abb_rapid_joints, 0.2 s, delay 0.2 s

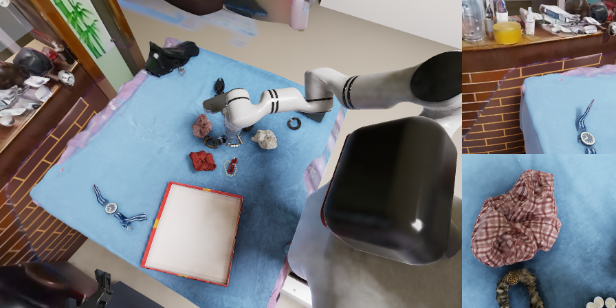R joints 41 110 -110 -74 -153 -90 252, 375 -209 10, 17 -12 -98, -58 -81 0, 9. L joints -11 -113 45 114 130 89 -151, 427 332 231, 79 -20 -57, -24 -97 1, 64. Camera 198 121 756, 18 -36 -92, -89 -46 0
T_ROB_R: MoveAbsJ [41.1,109.6,-110.2,-73.6,-153.4,-89.6,252.4], vmax, fine, tool0;
T_ROB_R: g_MoveTo 9.5;
T_ROB_L: MoveAbsJ [-10.6,-113.1,45.0,113.9,130.5,89.1,-151.2], vmax, fine, tool0;
T_ROB_L: g_MoveTo 64.2;

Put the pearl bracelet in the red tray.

T_ROB_R: MoveAbsJ [46.0,110.6,-108.4,-80.0,-152.2,-99.2,256.8], vmax, fine, tool0;
T_ROB_R: g_MoveTo 2.4;
